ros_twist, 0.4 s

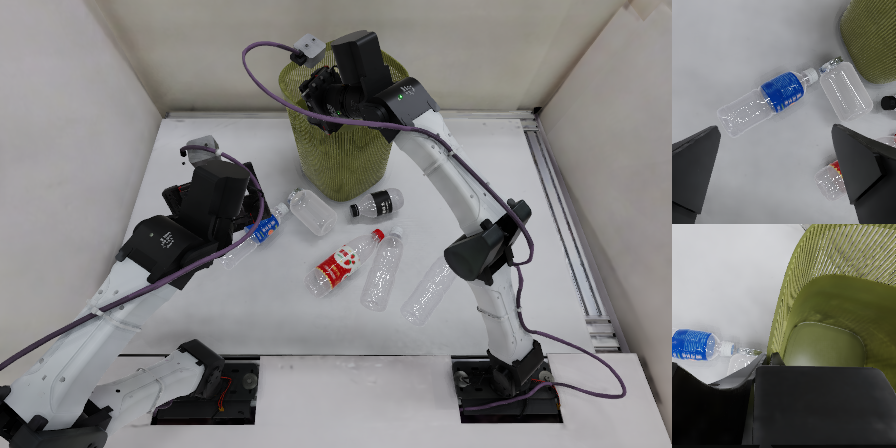R 451 86 305, 56 66 -50, 79 -61 8, 5. L 268 234 262, 83 18 -54, 29 -95 13, 90. Camera -110 41 852, 50 0 -87, -1 -100 0

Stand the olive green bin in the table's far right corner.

right_twist: {linear: {x: -0.001, y: 0.002, z: -0.005}, angular: {x: 0.00, y: 0.01, z: 0.00}}
right_gripper: {position: 0.000}
left_twist: {linear: {x: 0.000, y: 0.000, z: 0.000}, angular: {x: 0.00, y: 0.00, z: 0.00}}
left_gripper: {position: 0.090}
